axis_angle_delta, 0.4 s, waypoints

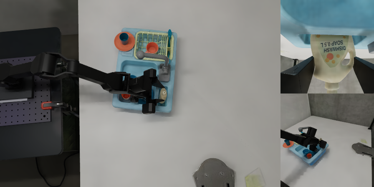R 628 -98 133, 79 -8 -61, 12 99 1, 50. Camera 519 -348 1207, 1 24 -97, 100 -8 -1

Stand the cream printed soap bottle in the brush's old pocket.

position: 0.0 0.0 -1.2; rotation: -0.52 0.08 0.85 0.1; gripper: 4.6
